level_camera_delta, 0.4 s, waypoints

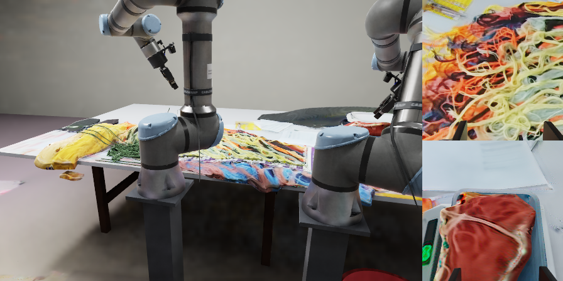R 728 274 1214, -48 83 27, 47 -1 88, 72. L -168 159 1312, 49 86 12, 25 -1 -97, 72. Camera 425, 0 31 95, 100 0 0

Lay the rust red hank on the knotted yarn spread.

R500501500500500500499 L328556496500463500501
